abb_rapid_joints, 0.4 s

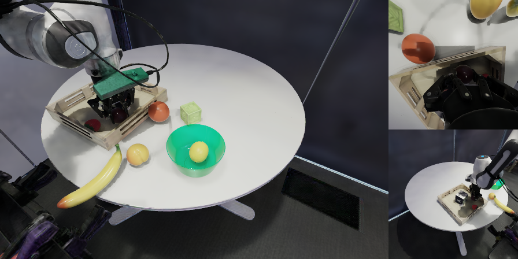R joints 0 32 4 -128 -5 160 -67, 525 35 37, -2 -1 -100, -97 25 2, 48. Camera 243 -423 463, 61 37 -71, 53 -85 1
MoveAbsJ [-0.2,32.3,3.5,-128.3,-4.7,160.2,-66.6], vmax, fine, tool0;
g_MoveTo 48.0;

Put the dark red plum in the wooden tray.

MoveAbsJ [-0.4,33.9,3.6,-127.1,-4.5,161.7,-67.2], vmax, fine, tool0;
g_MoveTo 8.2;
